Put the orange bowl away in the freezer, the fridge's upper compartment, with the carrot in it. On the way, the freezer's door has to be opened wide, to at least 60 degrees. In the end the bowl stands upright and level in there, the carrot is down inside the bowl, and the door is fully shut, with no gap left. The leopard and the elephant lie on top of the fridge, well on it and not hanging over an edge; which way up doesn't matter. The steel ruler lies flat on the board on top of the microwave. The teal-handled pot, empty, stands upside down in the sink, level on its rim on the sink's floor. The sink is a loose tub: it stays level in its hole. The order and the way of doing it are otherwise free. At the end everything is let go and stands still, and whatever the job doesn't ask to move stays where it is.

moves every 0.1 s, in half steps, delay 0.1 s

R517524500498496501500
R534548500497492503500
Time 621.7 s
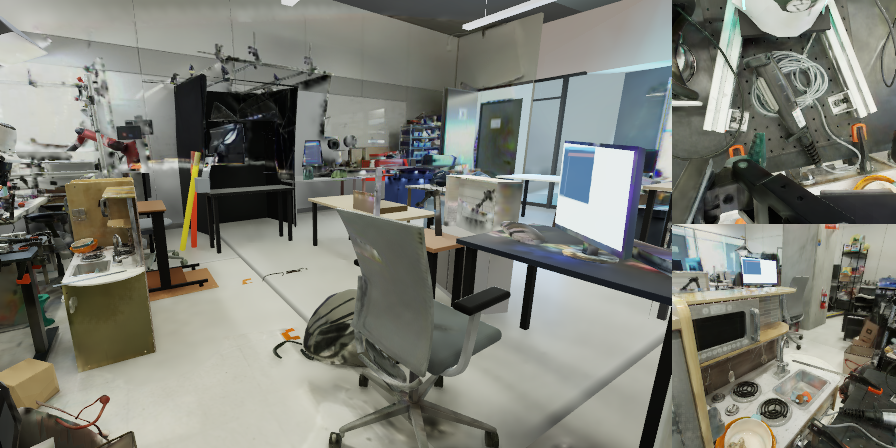C513 R050557703467594501460486591088e000470665

R574582510497486499500
R605606515499480496500
R633620520500476494500
R648628521501474491500
R655634523500472487500
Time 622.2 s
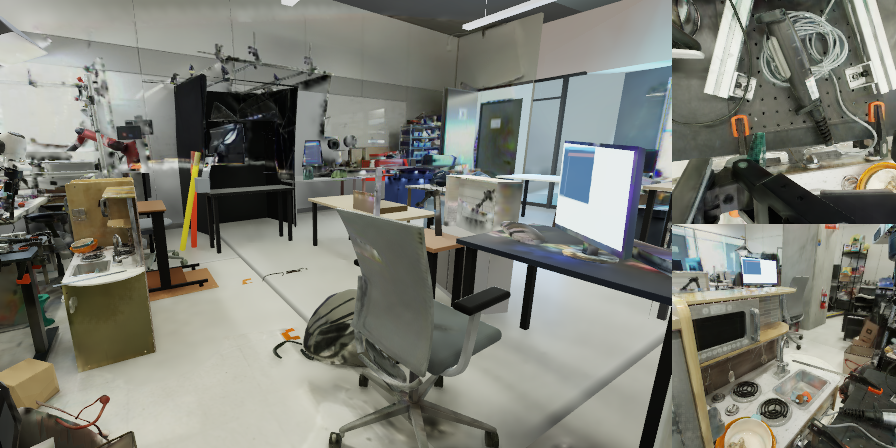C513 R064572706473596500453487587088e000463670

R657636522500472487500
R656642525500472487500
R654644527502474487500
R657648528502474487500
R658652530501472485500
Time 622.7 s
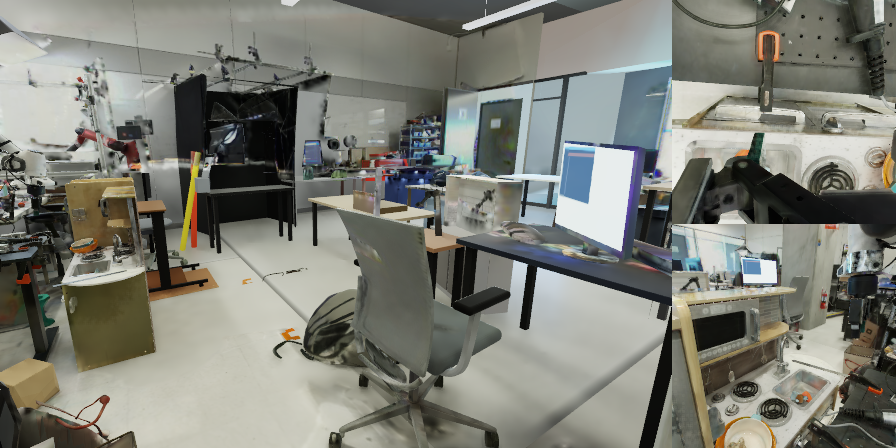C513 R089596710484599498439492579088e009459684

R660650530503472484500
R660650531507474483500
R647630530507476485500
R634612528506478487500
R596578518503484490500
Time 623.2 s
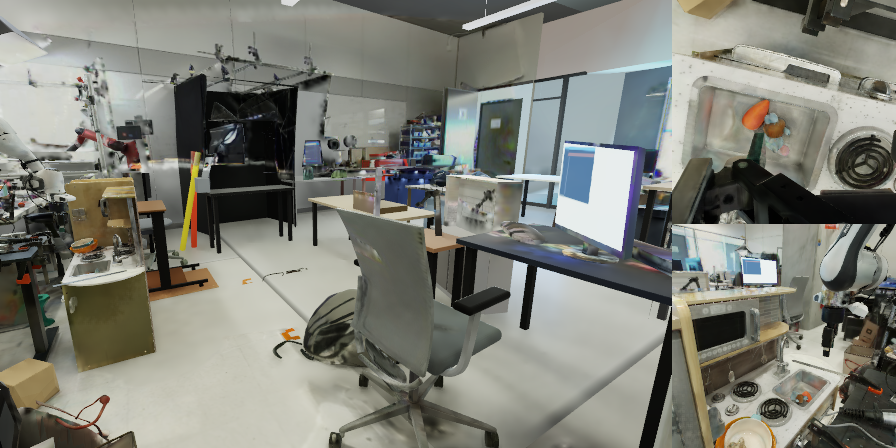C513 R114620715495600499427497568088e038469699

R563550509501486491500
R536526506502492493500
R521510505502494495500
R517500505503496497500
R517498505
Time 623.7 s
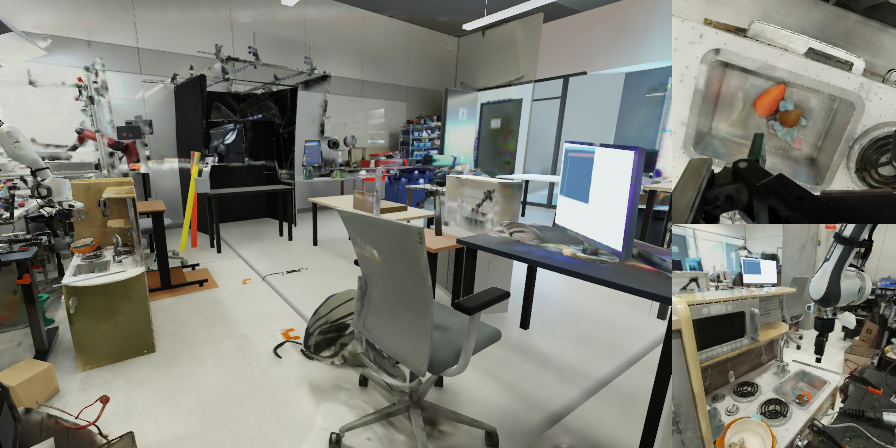C513 R121629716498600499423500564088e048477703

R515498505
R514500503
R512500504
R507502502
R505502502
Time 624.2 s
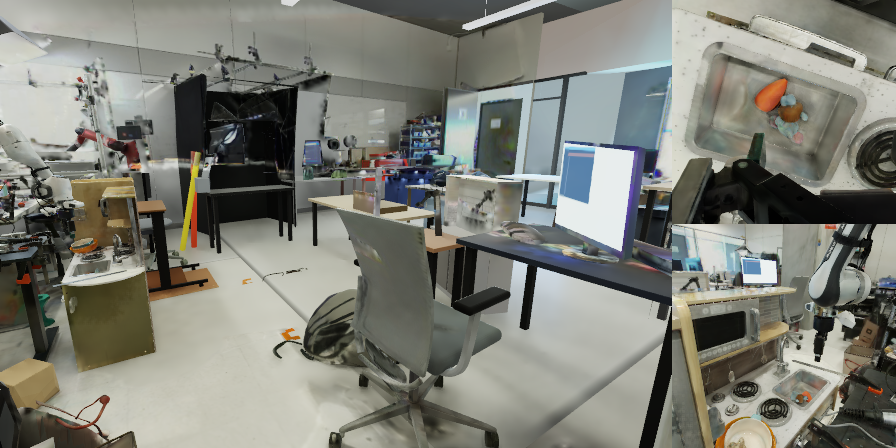C513 R123628716499600500422500563088e048477702

R503504501
hold
hold
hold
hold
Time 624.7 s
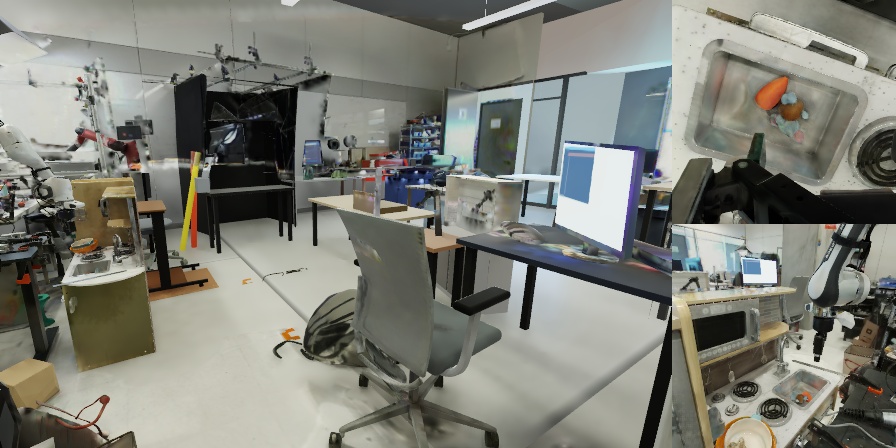C513 R123628716499600500422500563088e049477702

hold
hold
R477488506508496497482
R454478514515494495482
R427490539528486494485
R407496559534480494495
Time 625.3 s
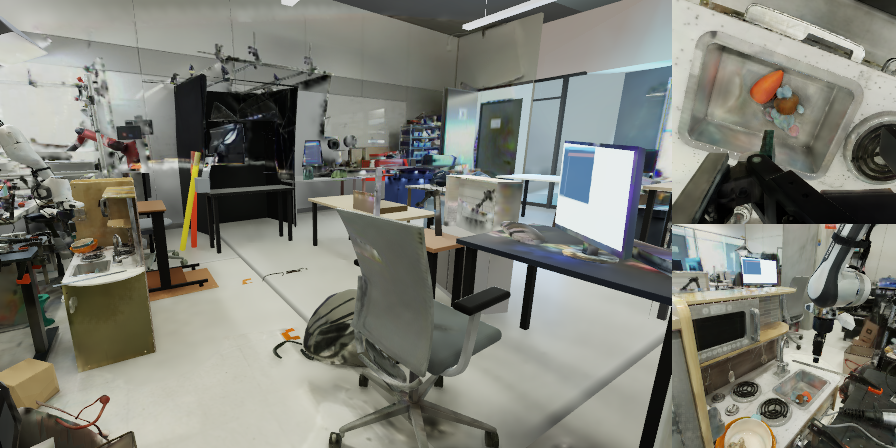C513 R122629719501600505421498561072e049477701

R424522572531482493500
R448548574523486492500
R501570549503496490500
R546588526486504490500
R579602495469514492500
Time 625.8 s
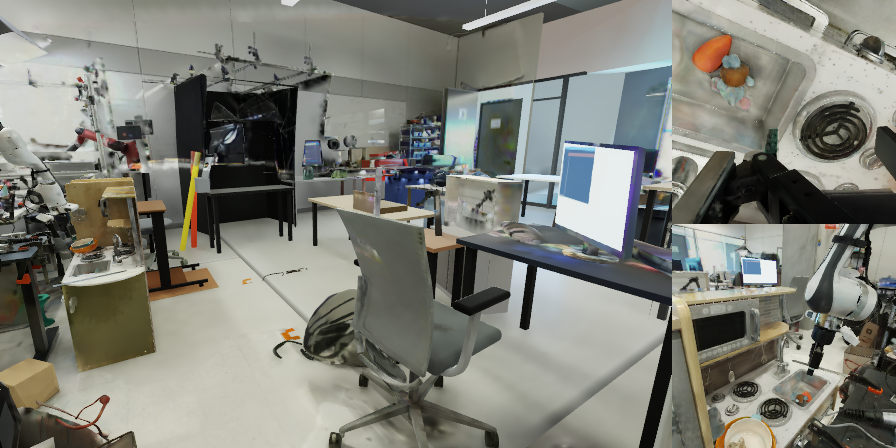C513 R114635731505598520416493554070e053480697

R602610476459522492500
R607624466456524490500
R603636461457524492500
R582630473467520497500
R565618481477514500500
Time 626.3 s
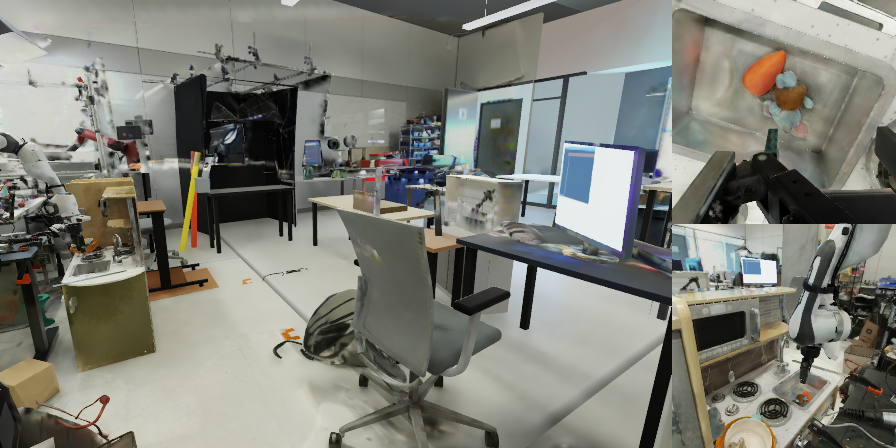C513 R128654726511599498424509564070e060497718

R532584488487508500500
R505554490494504502500
R497524492
R501502497
R507494502
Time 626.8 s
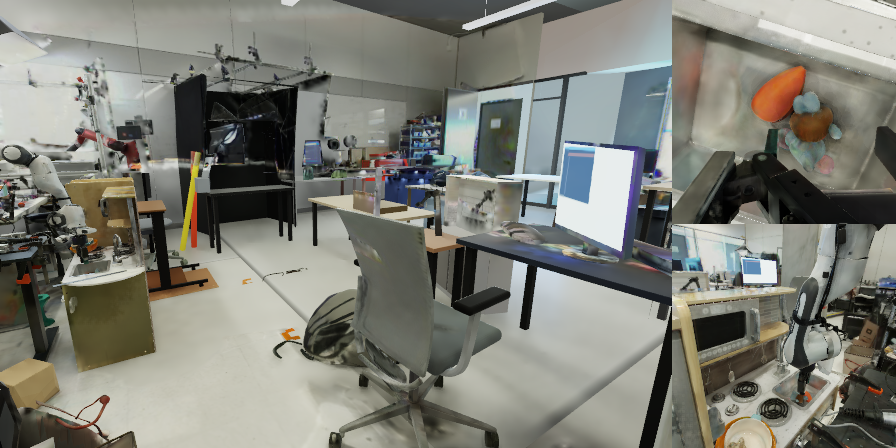C513 R131669724510599491426513566070e064512726

R508492504
R505492502
R503492503
R503494501
R501494502
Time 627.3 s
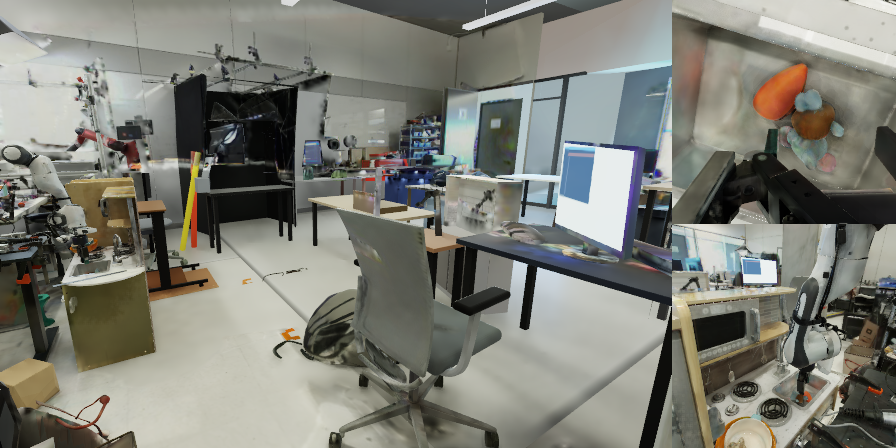C513 R132669724510599491426514566070e064512725

R500494500
R500494500
R498494501
R497494499
R497496499
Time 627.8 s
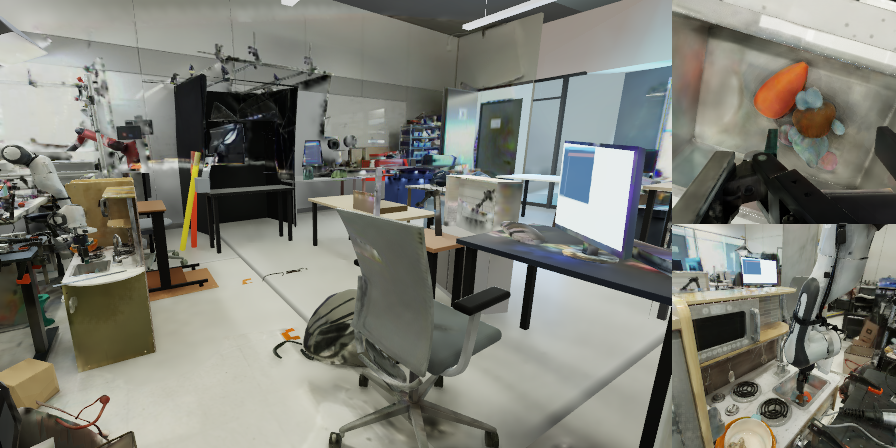C513 R132669724510599491427514567070e064512725

R497496499
R495498498
R495498498
R495498498
R495500498
R495498498
R496498499
R497498499
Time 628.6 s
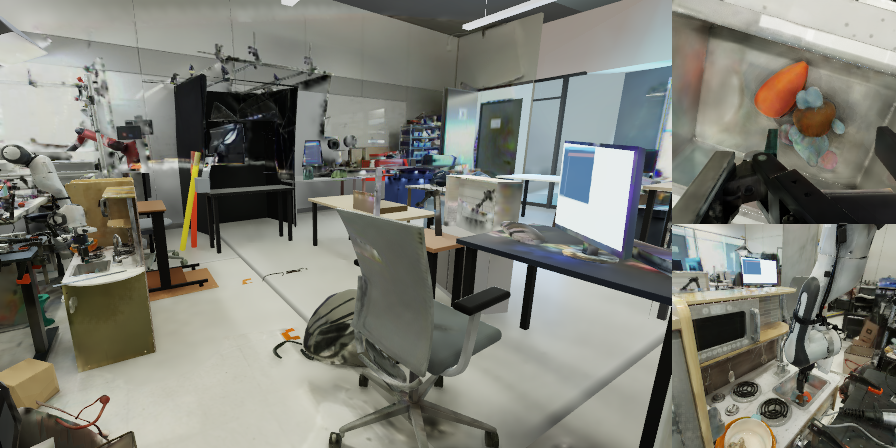C513 R132668724510599491427514567070e064512725

hold
hold
hold
hold
R508526499508500504514
R518552498516498509514
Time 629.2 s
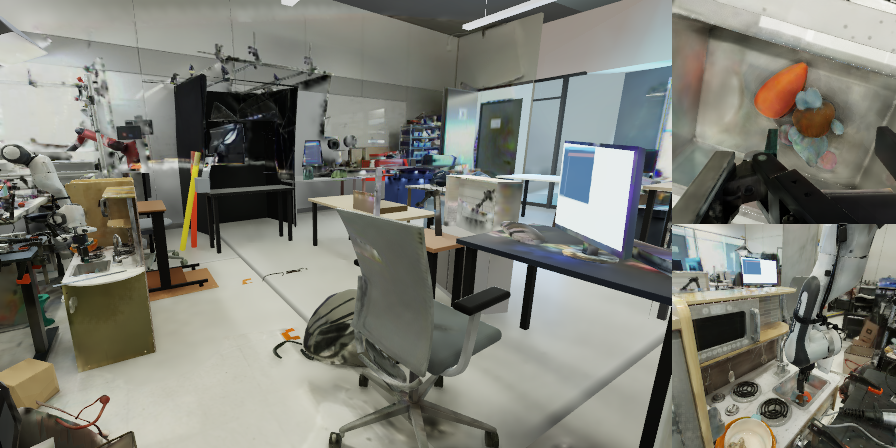C513 R132668724510599491427514567071e065512724

R514582503523498517512
R513608506527498522500
R513608512522496520500
R511604519519496517500
R503578514510498509500
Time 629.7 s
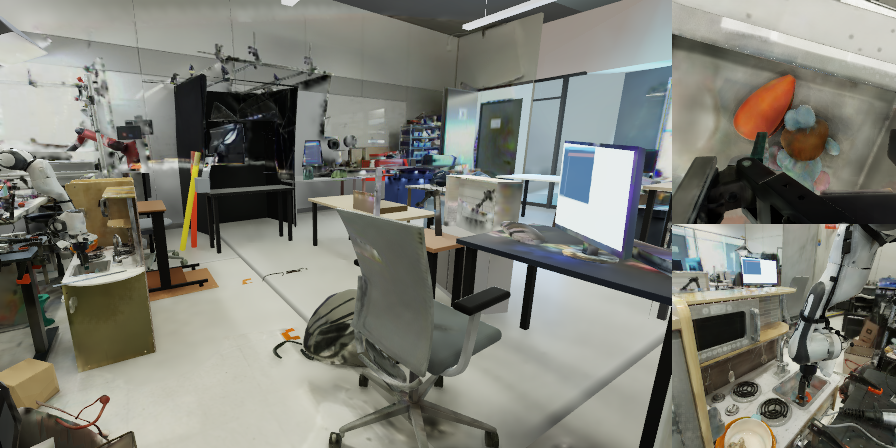C513 R130678723498600503427497568084e072517712

R497556503
R498538501
R501528504
R506522506
R508522505
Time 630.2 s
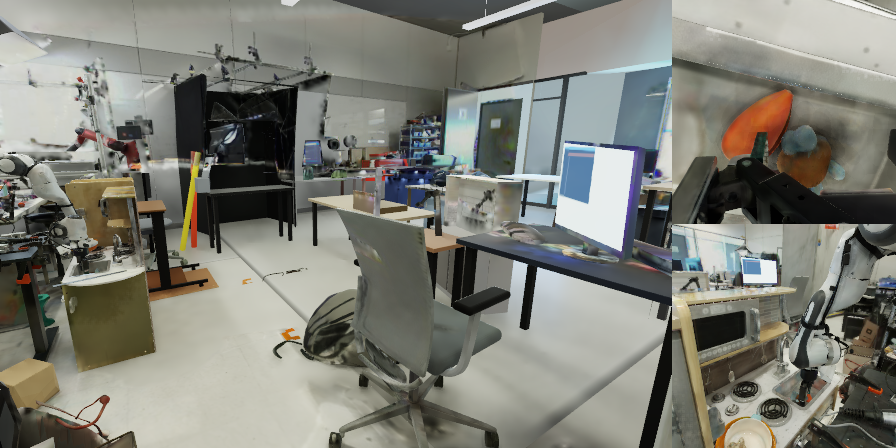C513 R129684723495600505427493568084e075523709

R508522505
R508522505
R508520504
R507518502
R505512502
R503512501
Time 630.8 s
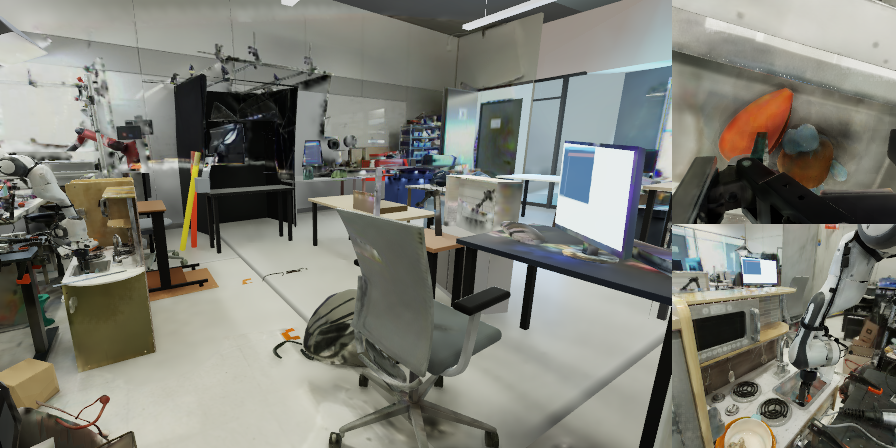C513 R130685724495600506426492567084e075524709

R501510502
R501510502
R501510502
R505508496
R509508490
R514508484
R518508479
R517508477
R516508475
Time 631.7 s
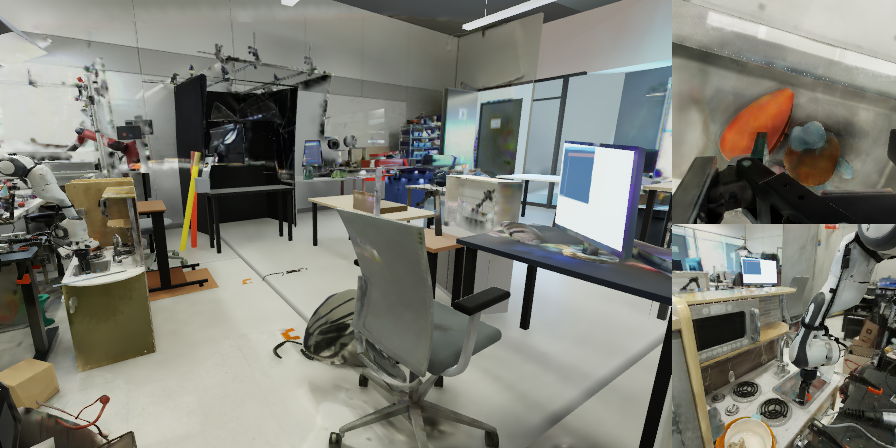C513 R132685722496600506426493567084e076525708

R508508480
R502508487
R497496491
R494484494
R492478503494500500500
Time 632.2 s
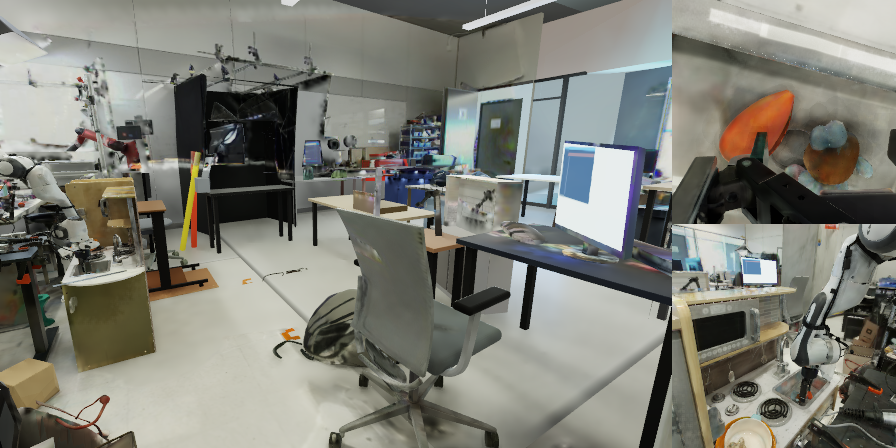C513 R134685720497600507426493567084e076526707

R493472509490498497500
R493472515488498496500
R491474522485498495500
R493474515487502494500
R496476506490504495500
R496476495492504496500
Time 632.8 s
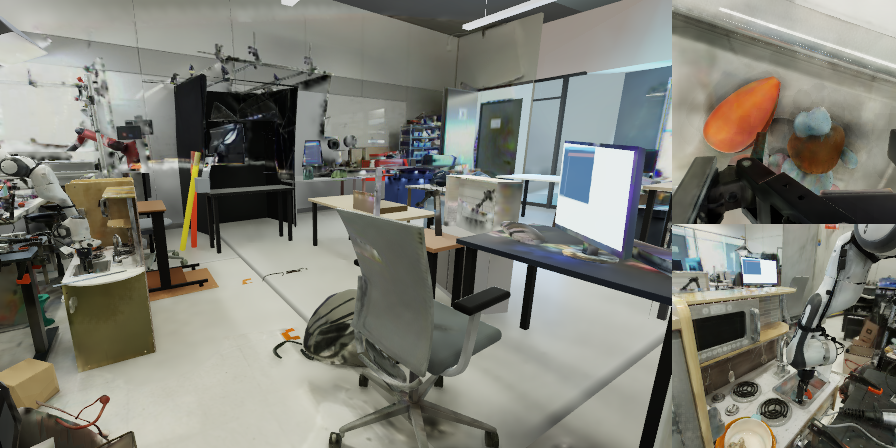C513 R134685724498600503424497565084e075525712

R497478486494506496500
R499478485495506498500
R498478488495506498500
R495478493495504498500
R493480498
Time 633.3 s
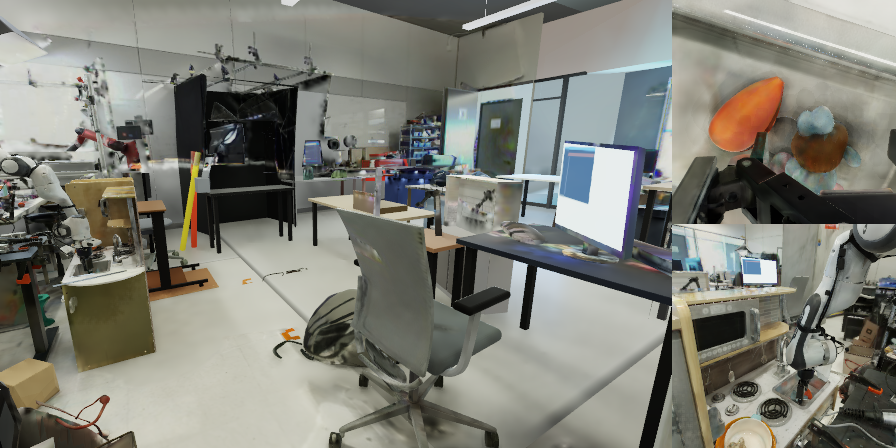C513 R134684723499600501425499566084e074525713

R492486501
R494492500
R497498497
R501502496
R503504497
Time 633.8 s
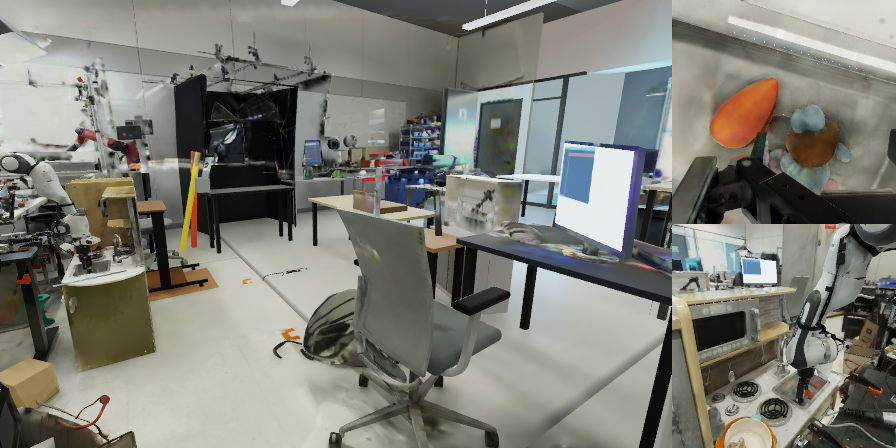C513 R133682723500600499425500566084e073522715

R504504499
R503504501
R503504501
R503504501
R503504501
R503504503
R503504503
R503504503
R501504504
R502504506
R503504503
R503504503
R503504501
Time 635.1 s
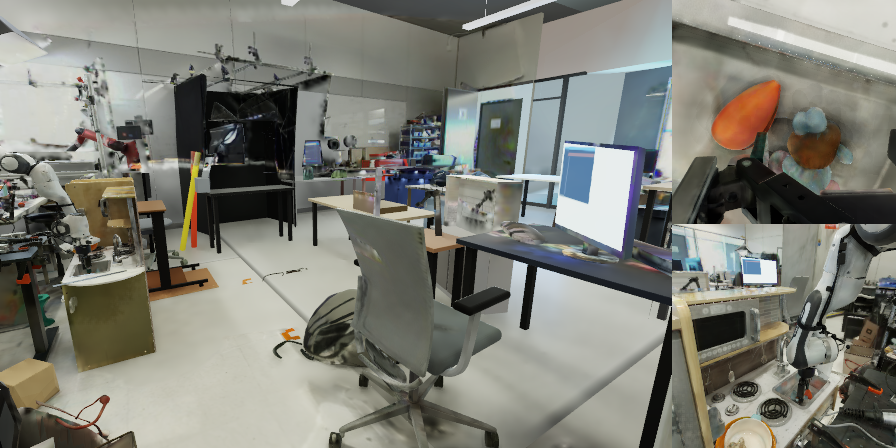C513 R133682723500600499425500566084e073522715

R503504501
R502504499
hold
hold
hold
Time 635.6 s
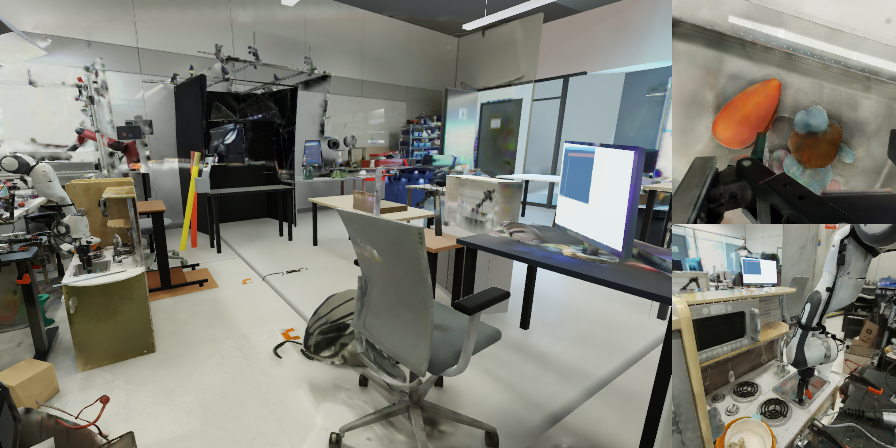C513 R134682723500600500425500566084e073523714

hold
hold
hold
R505506502502500499471
R510514505506500498472
R515532505503496501474
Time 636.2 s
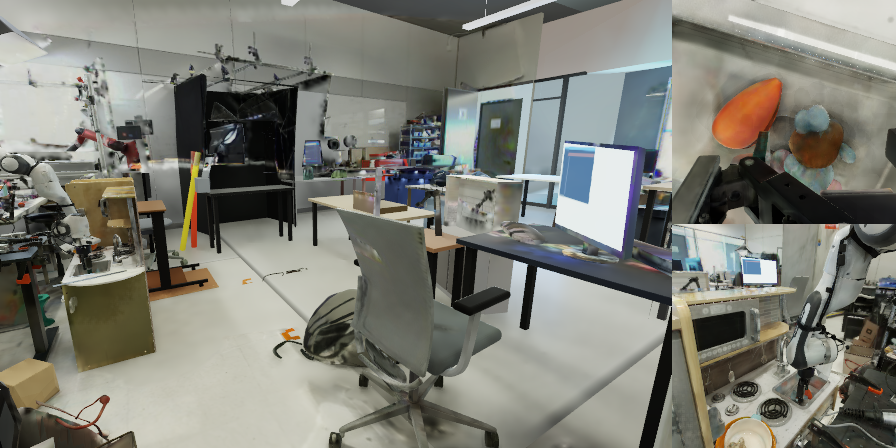C513 R134682723500600500425500567077e073524714

R518550502501492504484
R506542498499492503493
R488530496498492501500
R487514498498494501500
R492502501
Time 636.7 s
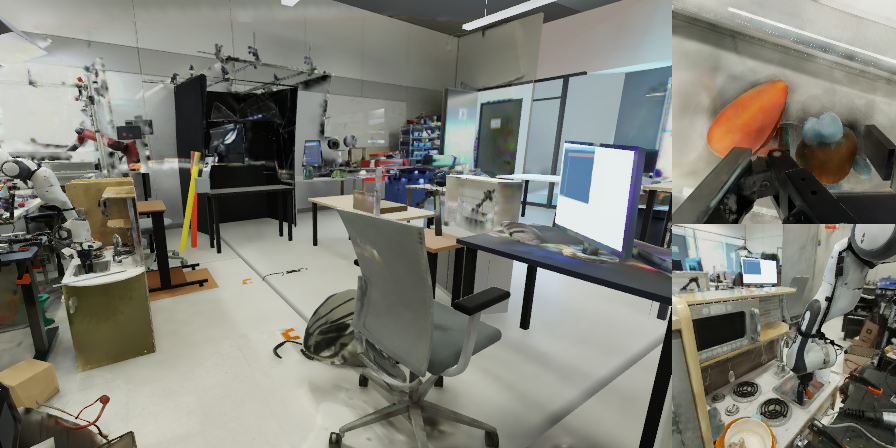C513 R135689723500600500424500565055e075529713

R496496501
R498494501
R498494501
R496494501
R496496499
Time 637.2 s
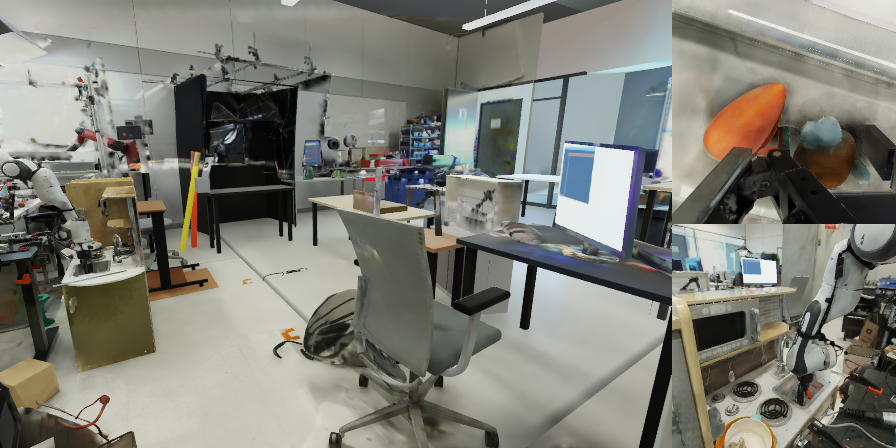C513 R134689723500600500423500564055e075529713

R496496499
R495496498
R496496495
R496496495
R498494494
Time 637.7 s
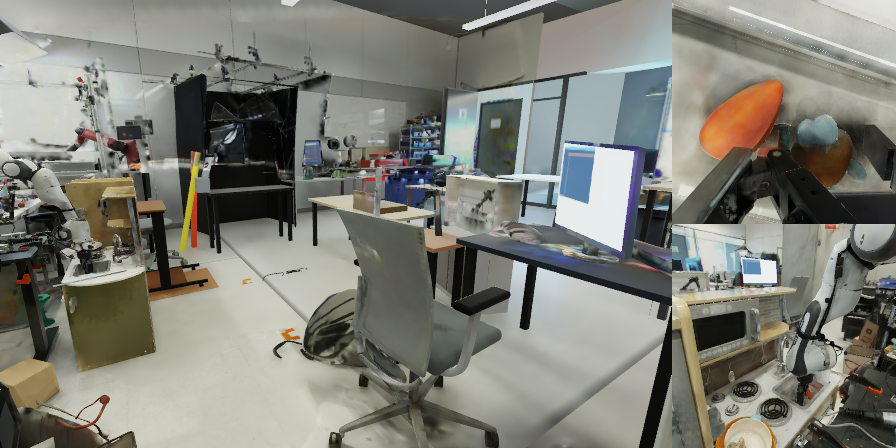C513 R134689723500600500423500563055e075529714

R499494496
R499494498
R500494500
R499496503
hold
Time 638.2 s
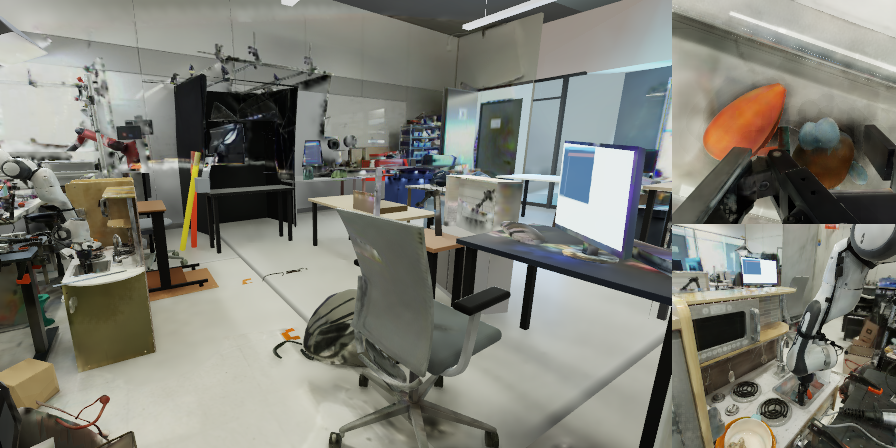C513 R134688723500600500423500564055e075529714

hold
hold
hold
hold
R502500499501500502460
R500500500501500502460
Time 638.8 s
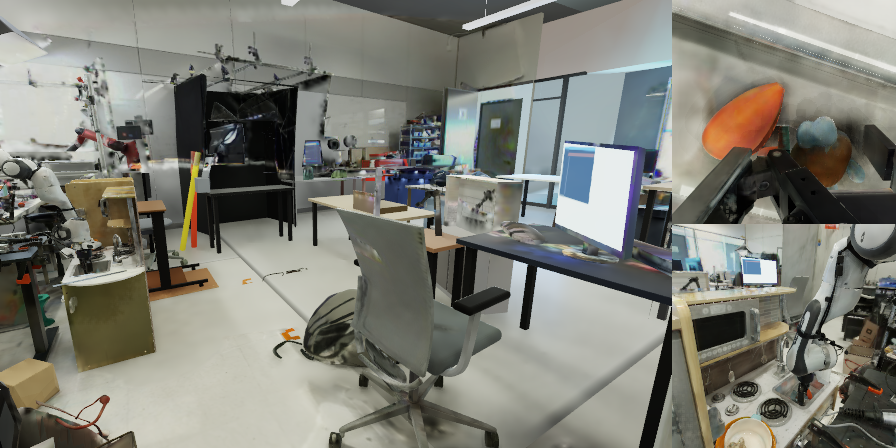C513 R134688723500600500423500564054e074528714

R500500500501500502460
R500500500501500502460
R500500500501500502466
R500500500501500502469
R500500500501500502469
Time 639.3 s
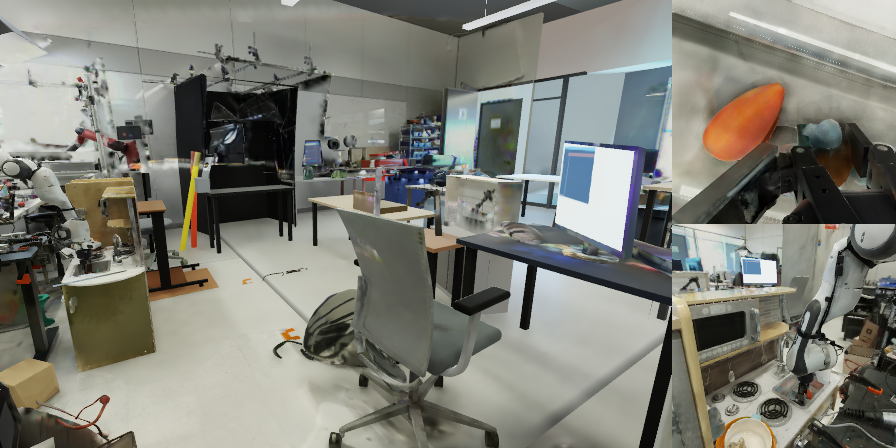C513 R134688723500600500423500564031e074528714

R489468498499500504469
R476436494500498506490
R475388490498498505490
R473350489
R454334497498502501490
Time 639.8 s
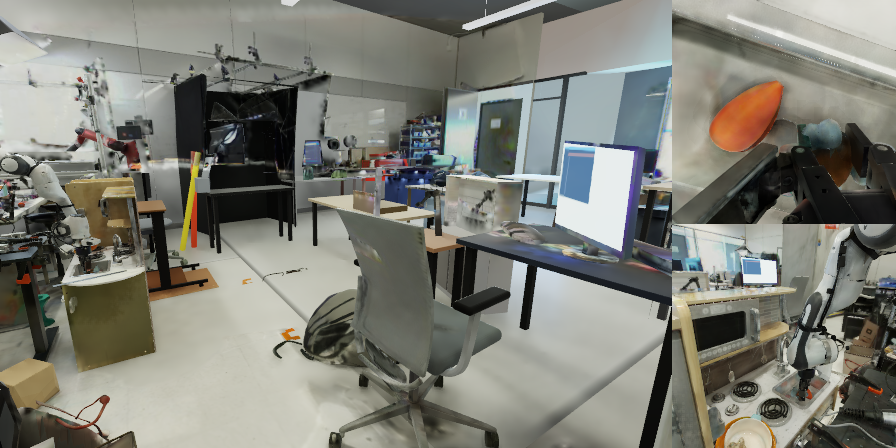C513 R133681722499600500423499563031e073521713

R433330509500502500490
R398342524505502496490
R374356533508504493490
R360362538510506492490
R359364538511506490490
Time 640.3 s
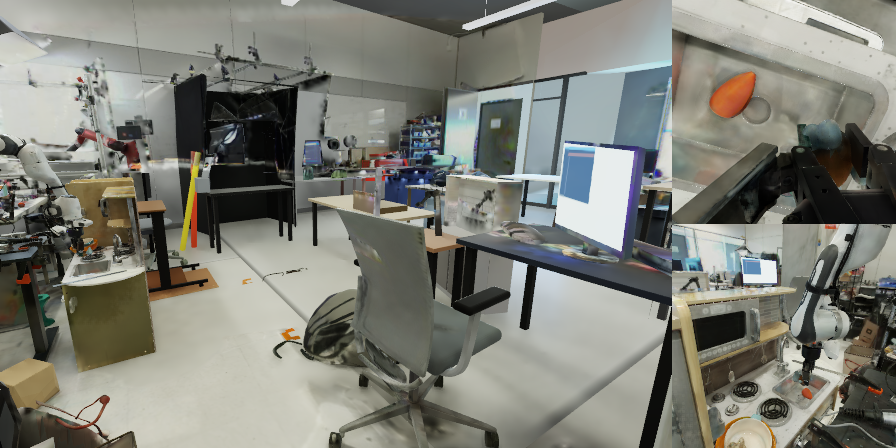C513 R123654726500600503422498563031e061495712

R358362536510506488490
R360360536510508488490
R363358539509508490490
R366356542509506490490
R387352553510506492490
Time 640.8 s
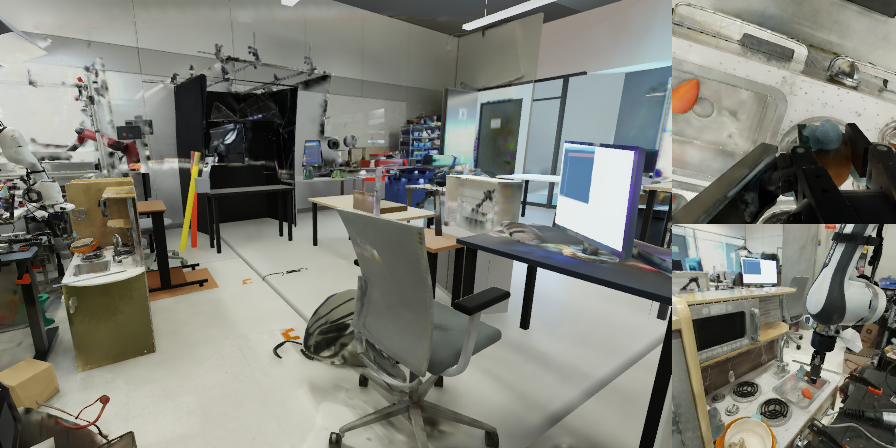C513 R098632734502600509423496564031e041474706

R401350561508506493490
R431350585505506496490
R457350598501506497490
R487362617496506499490
R511374630492504501490
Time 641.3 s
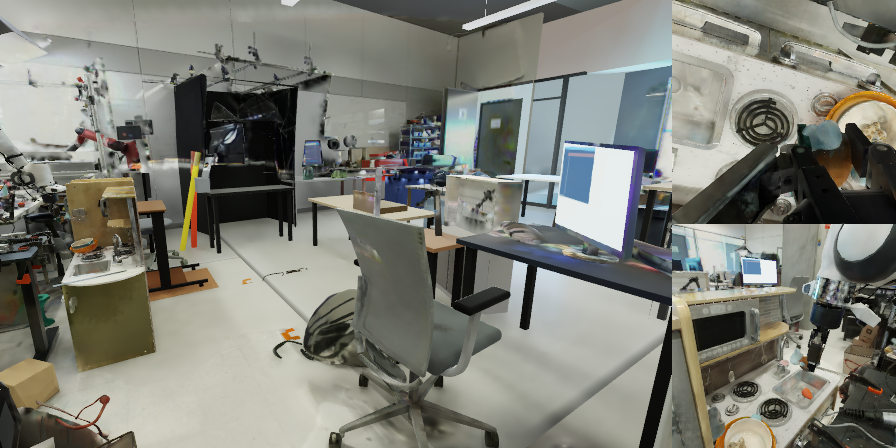C513 R083607749504599513423495564031e016461697

R539388643488504502490
R561402650486504503490
R575404649487506505490
R582408649487506505490
R586408650485506505490
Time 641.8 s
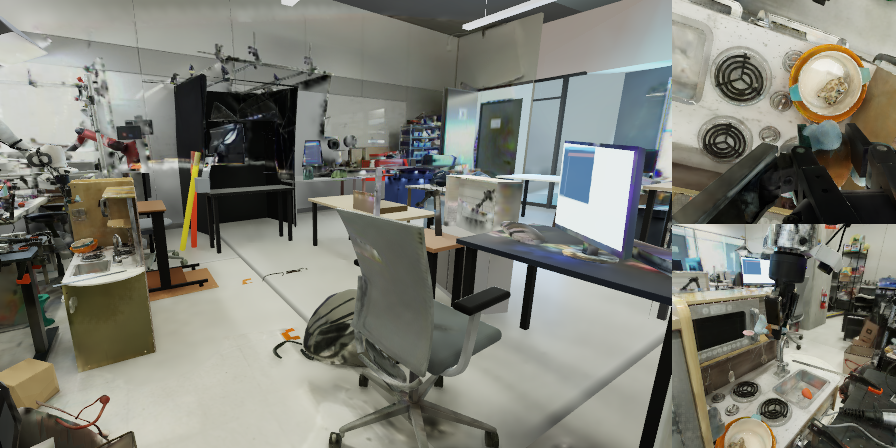C513 R087583773502600508423496563030e012460696

R587406652485504505490
R588406655484504504490
R591406657484506504490
R589412651486506503490
R587418647486506503490
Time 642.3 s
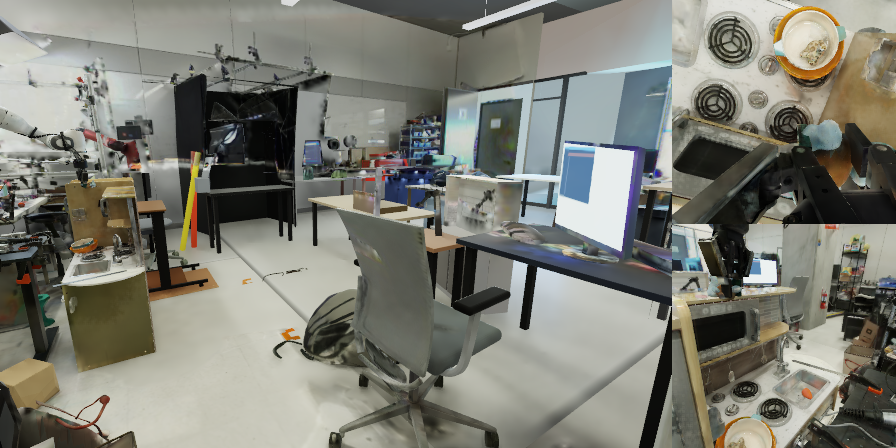C513 R097561797497600502422497563030e022465708

R579430642487508500490
R572438640489508500490
R552452645492508496490
R538458652495508493490
R513466661502510489490
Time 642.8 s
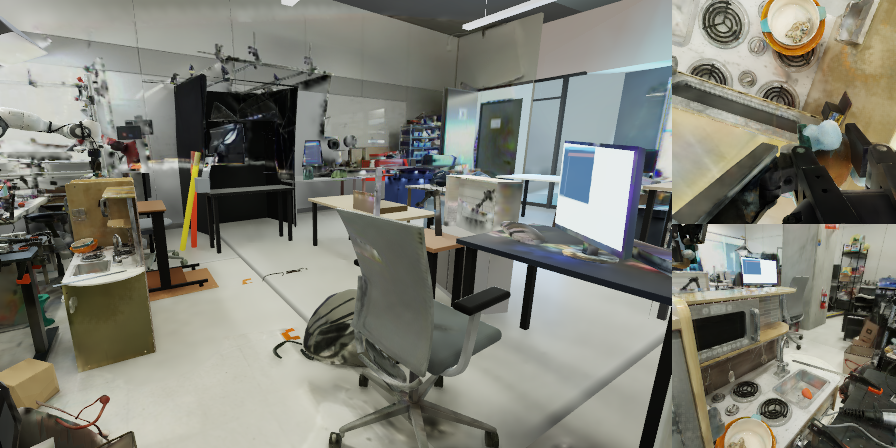C513 R102547817492600495421497562030e034479725

R495464670509510484490
R478462669518512479490
R462466660522512477490
R449486635520512478490
R441516619517512481490
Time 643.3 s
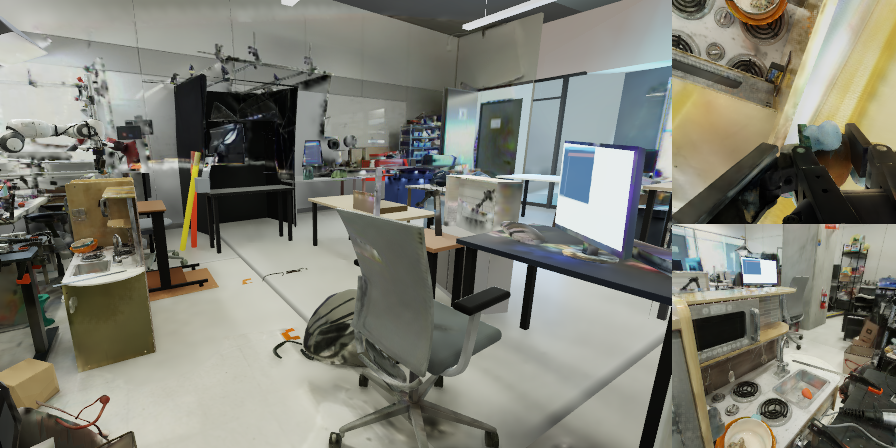C513 R092544843496600499421498561030e036495741

R453548594512510485490
R466568570504510488490
R486578543503510490490
R501578527504510492490
R515574524504508494490
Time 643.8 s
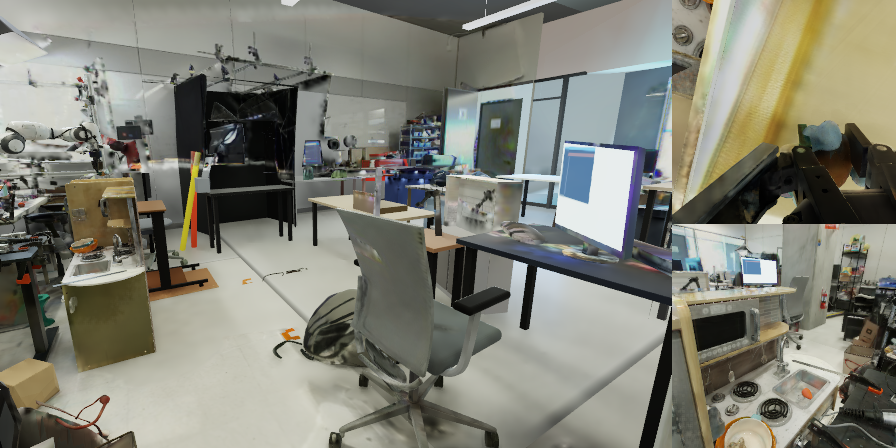C513 R080550856500600503421498562030e031496745

R519570523502508495490
R518548519502508493490
R518534521504508492490
R518522519504508492490
R517516517504508492490
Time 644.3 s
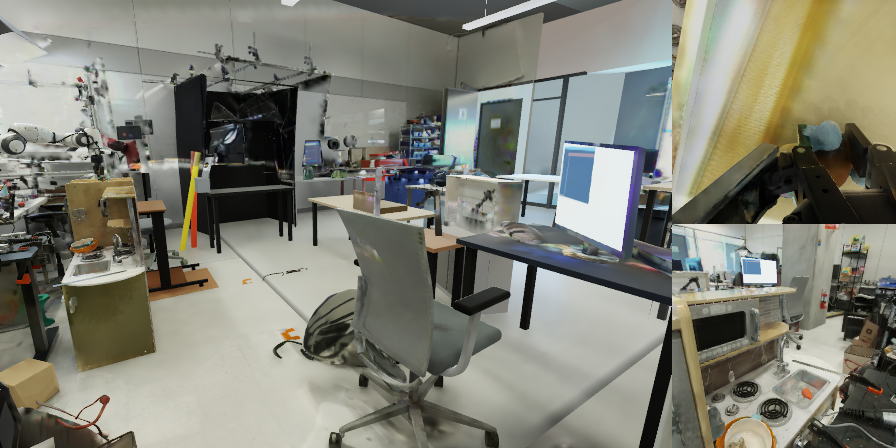C513 R080558857500600503421498562030e031497746

R517516517504508492490
R517516517504508492490
R514516514502506495490
R509514512
R505508507
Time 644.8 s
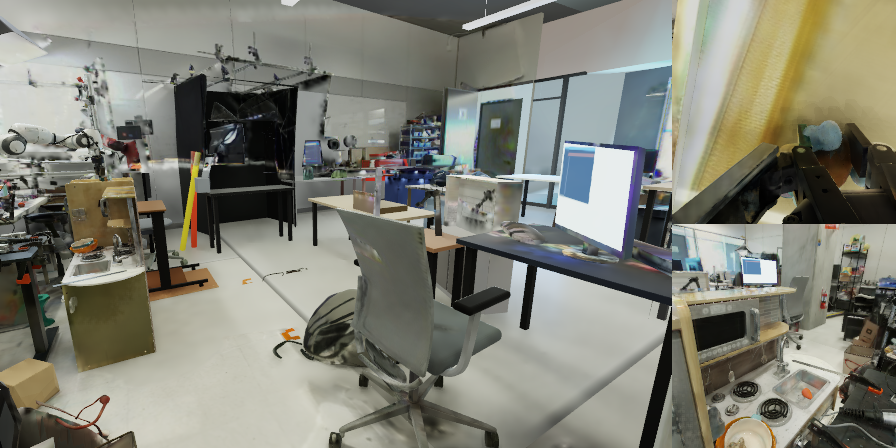C513 R082560858502600504423499564030e031497746

R504500505
R503496503
R503494501
R503496501
hold
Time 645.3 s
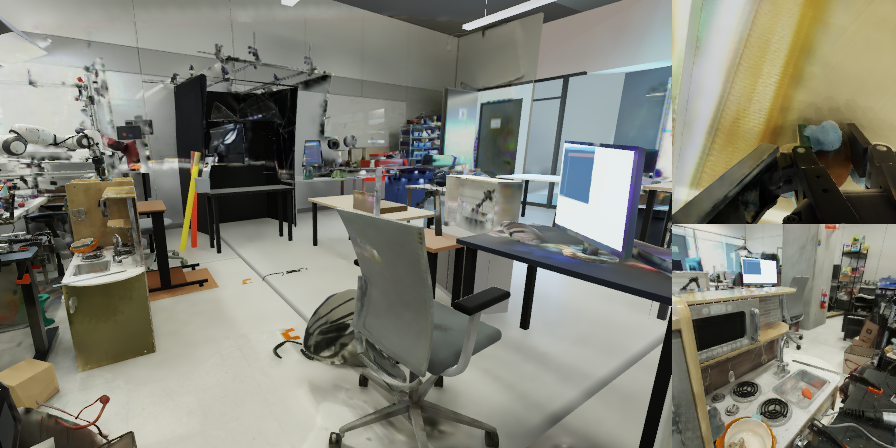C513 R083560859503600504423500564030e032498746

hold
hold
hold
hold
hold
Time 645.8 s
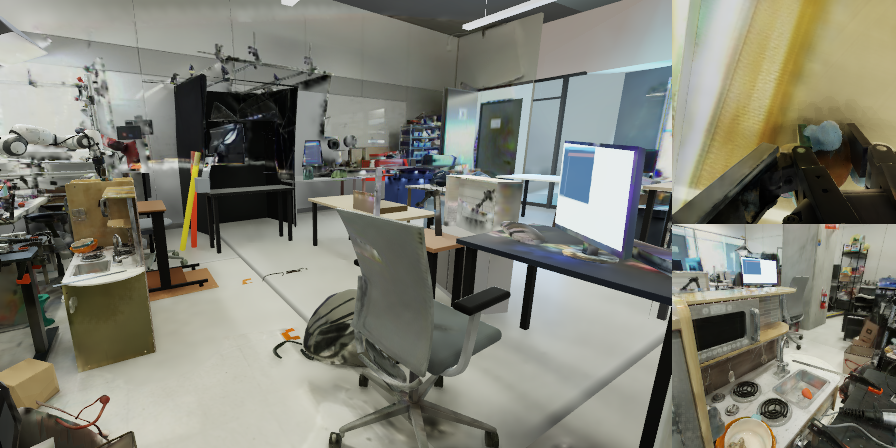C513 R083560859503600505424499564030e032499747

R497498497
R497498497498500501535
R497496497498500501535
R497498497500500500535
R497498499500500500527
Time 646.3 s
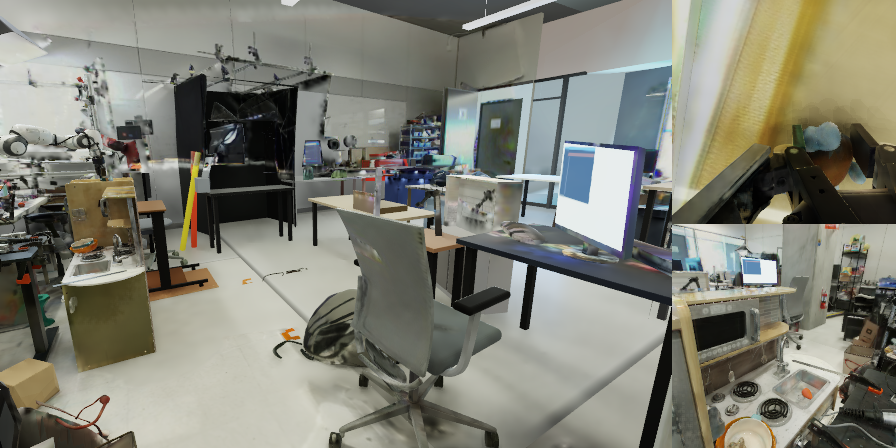C513 R083560859503600504424499564042e032499747

R497500499500500500518
R499500498500500500509
hold
hold
hold
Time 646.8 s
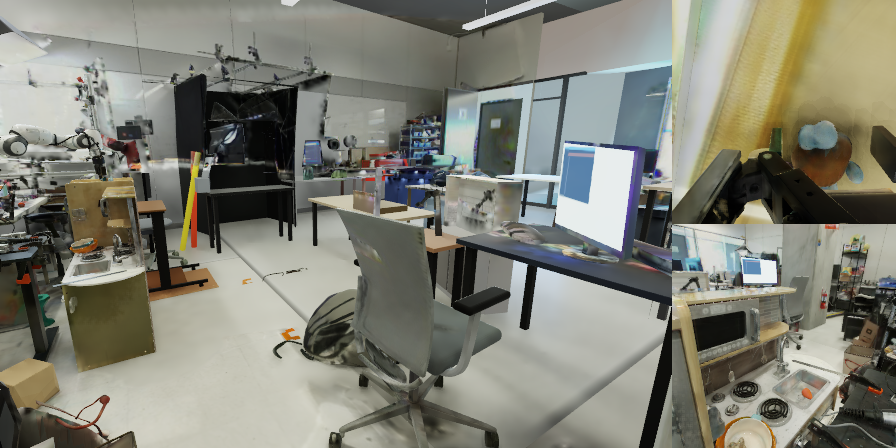C513 R083560859503600504424499564065e032499747

hold
R498478501
R496454501497498499500
R496416489501498502500
R496388478503498503500
R505386437499498509500
R511392394493496515500
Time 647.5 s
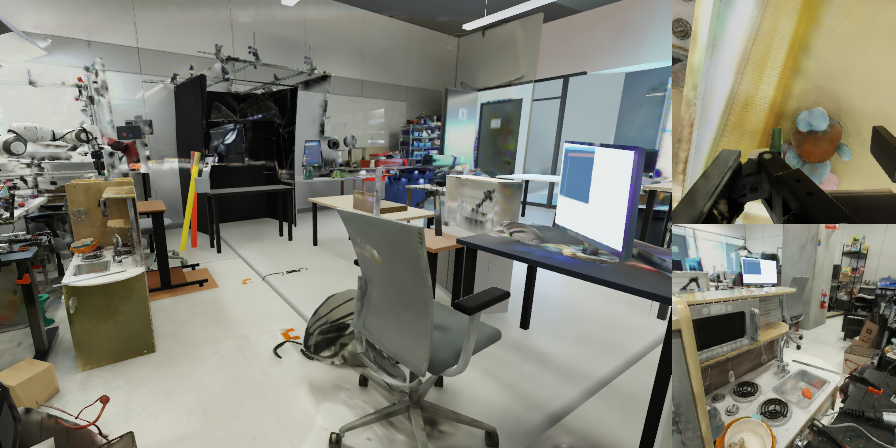C513 R083549858503600504424499565065e032497746

R518398362490496520500
R521404346490496520500
R523416334492498520500
R521426329494498519500
R515462322495500517500
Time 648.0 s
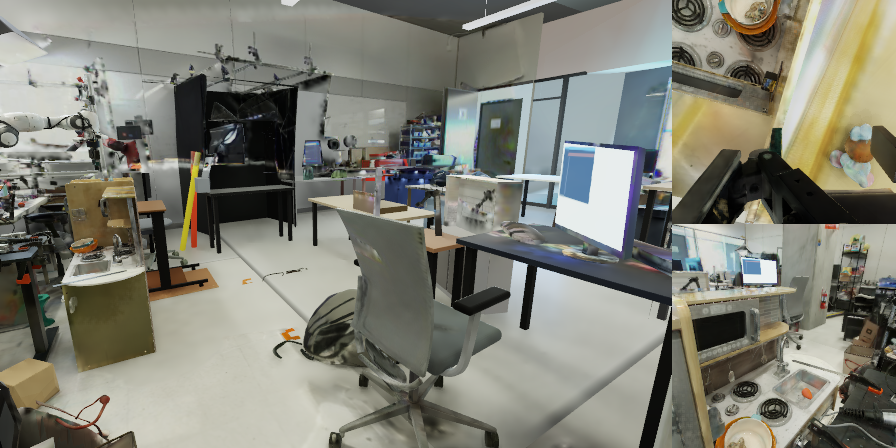C513 R090530835494600500424496565065e033486734

R509494318496502512500
R496542331498504507500
R488578349500504500500
R480618375501506491500
R476644392503508486500
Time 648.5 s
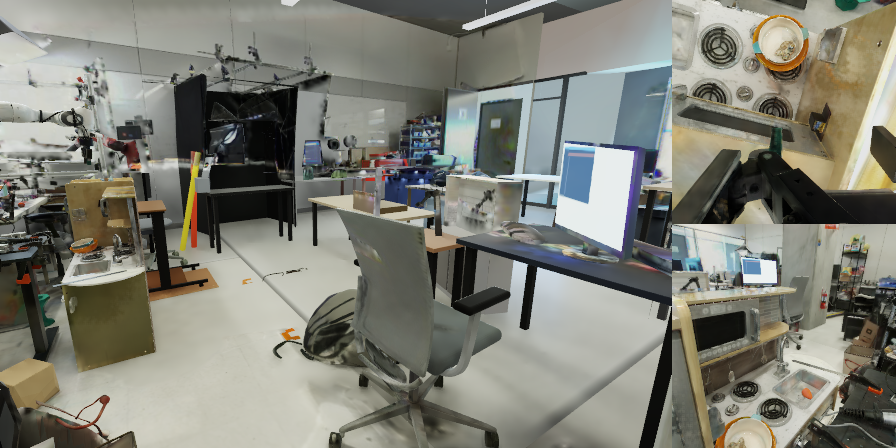C513 R096531808489599497427494568065e029471717

R476662409504508482500
R478668415505510479500
R481672424506512481500
R483672430507512485500
R486674437507516489500
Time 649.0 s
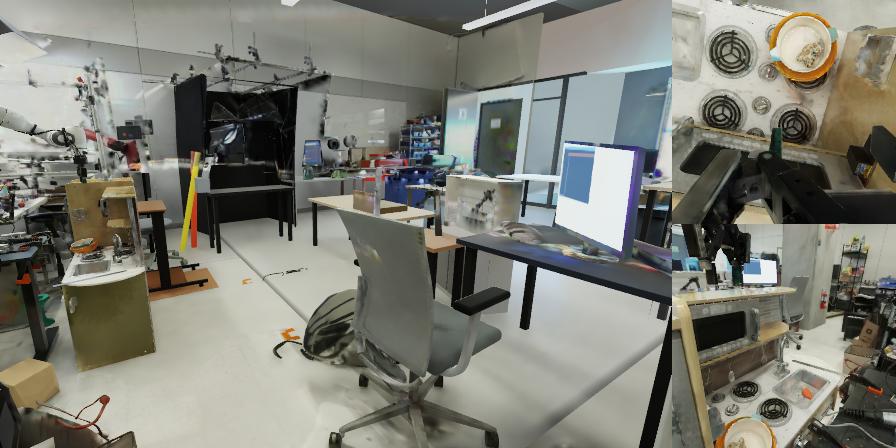C513 R093561796497600499429499571065e021465708

R490674444508518493500
R492674448509520497500
R493678451511522500500
R493682456512524504500
R491684458513524508500
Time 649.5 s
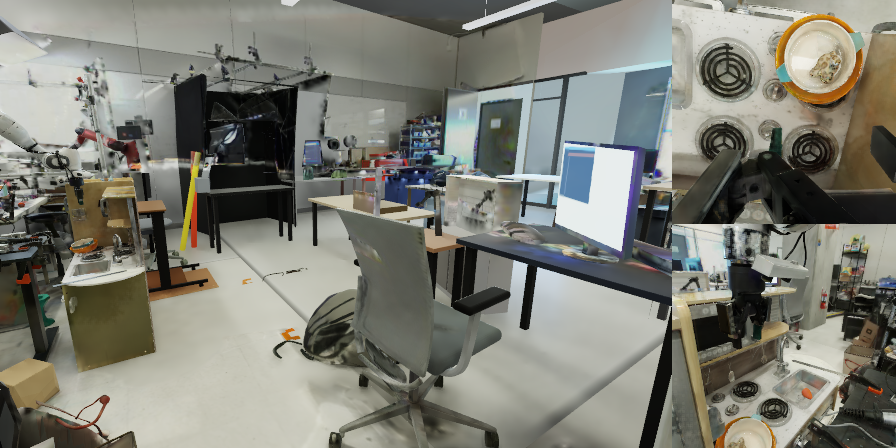C513 R091594787499600503436497577065e025467710

R492680467515526512500
R496676472516526515500
R500654483516524515500
R505632492514524514500
R502596482508518510500
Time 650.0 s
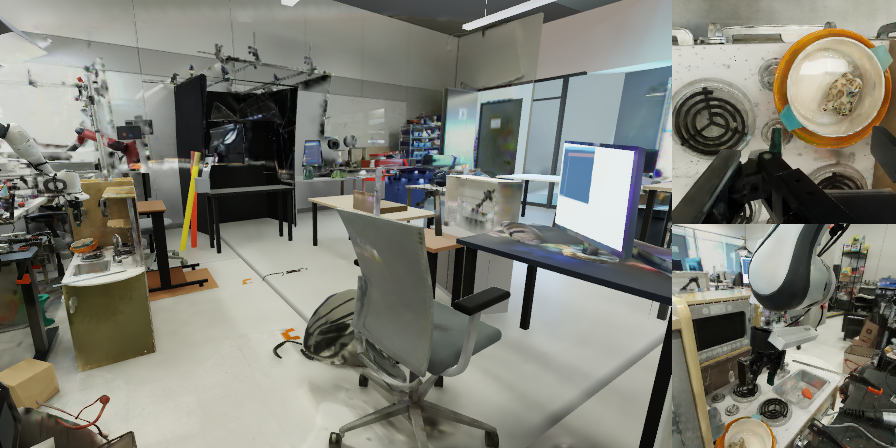C513 R088626780491599510449487585065e038476717

R499568473504514505500
R501538480503510501500
R502516489504506499500
R502504495504504499500
R503500497
